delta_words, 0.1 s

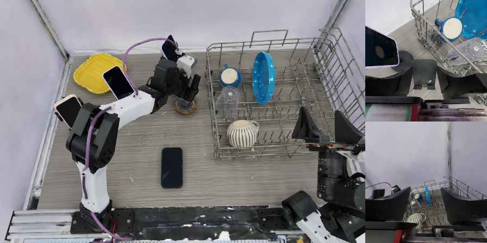R 320 572 342, 8 -44 89, 98 21 2, 87. L -3 822 627, 55 49 68, 79 -1 -62, 68. Camera 945, -3 87 50, 100 3 0

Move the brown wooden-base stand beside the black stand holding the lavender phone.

R right 0 L right 11 down 3 away 6 tipaway 1 cw 2 tipright 1 close 40
